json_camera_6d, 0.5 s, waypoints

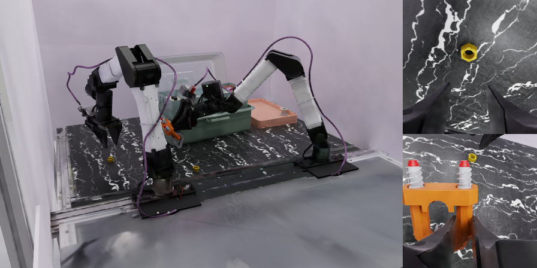R -110 -31 1311, -93 29 -21, -35 -60 72, 17. L -343 33 1293, -15 88 45, 61 -28 74, 42. Camera 583, 0 -93 -37
{"right": {"position": [-0.110, -0.031, 1.311], "rotation": [-0.080, -0.748, -0.659, -0.347, -0.599, 0.722], "gripper": 0.017}, "left": {"position": [-0.343, 0.033, 1.293], "rotation": [-0.779, -0.386, 0.494, 0.609, -0.276, 0.744], "gripper": 0.042}}

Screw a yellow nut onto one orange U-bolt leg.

{"right": {"position": [-0.110, -0.031, 1.311], "rotation": [-0.079, -0.749, -0.658, -0.347, -0.598, 0.722], "gripper": 0.000}, "left": {"position": [-0.356, 0.072, 1.315], "rotation": [-0.767, -0.408, 0.495, 0.622, -0.285, 0.729], "gripper": 0.042}}
